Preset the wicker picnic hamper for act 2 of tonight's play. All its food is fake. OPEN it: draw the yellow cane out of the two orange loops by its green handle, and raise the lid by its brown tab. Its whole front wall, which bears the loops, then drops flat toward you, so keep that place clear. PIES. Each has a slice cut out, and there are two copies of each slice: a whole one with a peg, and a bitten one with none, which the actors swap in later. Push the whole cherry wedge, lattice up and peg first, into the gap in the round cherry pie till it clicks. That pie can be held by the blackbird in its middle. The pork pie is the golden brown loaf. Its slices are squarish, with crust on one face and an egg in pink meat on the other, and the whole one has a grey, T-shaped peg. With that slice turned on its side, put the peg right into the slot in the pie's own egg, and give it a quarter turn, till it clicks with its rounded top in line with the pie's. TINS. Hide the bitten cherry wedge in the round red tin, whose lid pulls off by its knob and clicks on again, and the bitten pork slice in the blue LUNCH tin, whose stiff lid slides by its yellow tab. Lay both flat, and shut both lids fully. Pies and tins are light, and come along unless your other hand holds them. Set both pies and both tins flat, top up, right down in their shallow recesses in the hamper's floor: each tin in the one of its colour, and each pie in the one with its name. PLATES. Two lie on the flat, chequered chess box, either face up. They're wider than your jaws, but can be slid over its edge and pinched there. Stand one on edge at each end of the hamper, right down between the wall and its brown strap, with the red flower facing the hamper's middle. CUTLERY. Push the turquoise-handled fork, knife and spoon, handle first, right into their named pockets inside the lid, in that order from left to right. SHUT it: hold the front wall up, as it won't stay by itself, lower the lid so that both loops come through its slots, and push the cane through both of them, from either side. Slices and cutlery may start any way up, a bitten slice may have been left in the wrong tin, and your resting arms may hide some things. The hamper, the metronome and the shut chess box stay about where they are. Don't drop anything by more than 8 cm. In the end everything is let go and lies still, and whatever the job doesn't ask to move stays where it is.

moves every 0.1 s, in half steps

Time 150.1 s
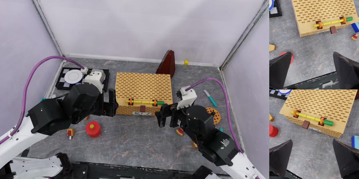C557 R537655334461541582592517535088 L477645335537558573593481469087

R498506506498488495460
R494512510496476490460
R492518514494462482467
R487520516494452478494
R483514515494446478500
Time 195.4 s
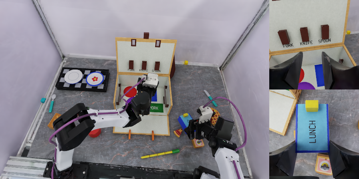C557 R577703333467563570593512533062 L521664378519494598598507481040

R495400511526484494490 L480500444492502488500
R491398507524482495490 L477504447492502488500
R487398499521480496490 L470514447489502491500
R484384496524478495490 L461530438485504494500
R488396502526480494490 L471514451490502494500
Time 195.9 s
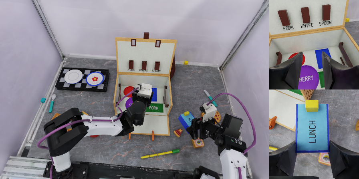C557 R575691329461562568591513541062 L516673369523502597597505477039

R481396499526476494490 L469514455490502492500
R474396494524474495490 L466520458490504494500
R471382492526472495490 L453536450487504495500
R477398499526476495490 L467520460490504494500
R468402500526472495490 L467516465490506494500
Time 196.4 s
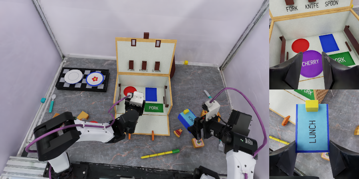C557 R571678326454560565586512550062 L508682362524510597597505476039

R459404500526468495490 L464520468490508494500
R454392502531466493490 L452532465487508495500
R435396516535458493490 L444536468486506496500
R420414525535454495490 L442536474487506495500
R429434529532460496490 L452522485492502494500
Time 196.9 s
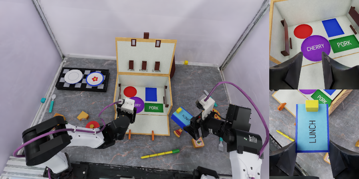C557 R560667323441558556572508568062 L498693355529519594595504470039

R433454542533466499490 L458514491493502495500
R437466554537472500490 L470504494496502494500
R427474561540470502490 L468502493496500494500
R428496565538472503490 L469500496499500493500
R433510568534476506490 L475496498499500493500
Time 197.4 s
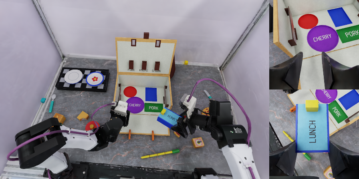C557 R546670326429556543555506583062 L491698353530525592595504468039

R433514572534478506490 L476496501499500493500
R450496564534486506490 L486486503501498492500
R452496564536486506490 L490482504504498491500
R449498565537486509490 L492484503503498493500
R440514566535484510490 L488486504503498493500
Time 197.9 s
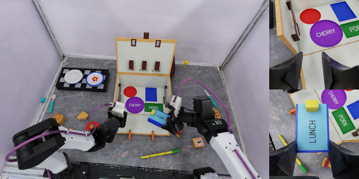C557 R537682332425556534545506589062 L488701352531528591594504467039

R449506559531486509490 L490482504504498491500
R451502560533488509490 L493478506504498491500
R450500564534488512490 L500472506505498489500
R443516565532484511490 L501470507506496490500
R454506554530488510490 L501472507506496490500
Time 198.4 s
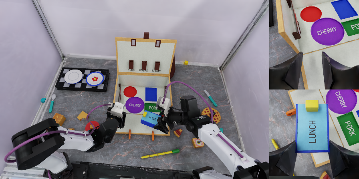C557 R530695336422557527537508592062 L487702352531528591594503467039

R454506553528488511490 L500472506506496492500
R453502550530488512490 L501474507506496492500
R451506549528486511490 L500480506505498493500
R455512542524486510490 L500490504
R459502541526488511490 L498496504
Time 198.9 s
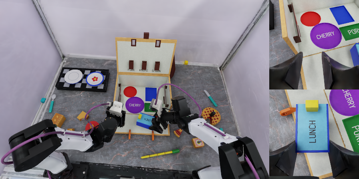C557 R525705339421558521533511594062 L487699352532525591594500467039

R463492543528490511490
R466478540529490514490
R470476535529492514490
R473474534529492514490
R474476531527492513490
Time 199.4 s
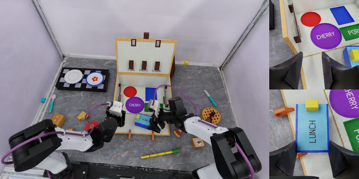C557 R523710341421558520532510594062 L487699352532525592595500467039

R473478528525492513490
R474472526525492513490
R475472524527492513490
R477474525527492513490
R477476525525492513490
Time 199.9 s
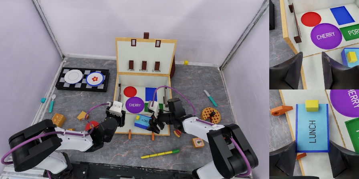C557 R523714341421558520532510594062 L487699352531525592595500468039

R477472525525492513490
R476464527527492513490
R479460526527492513490
R477460525525492513490
R477460523525492513490
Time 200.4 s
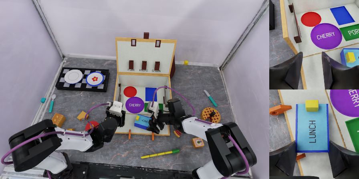C557 R523714341421558520531510594062 L487699352531525592595500468039

R477460523525492513490
R479462524524492510490
R485466522520494508490
R488470519517496507490
R493474517513500505490
